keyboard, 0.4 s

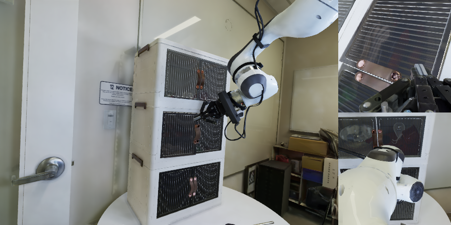R 130 43 765, -79 49 37, -49 -87 11, 0. Camera 536, 0 3 100, 100 -6 0

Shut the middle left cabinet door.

> a3 w5
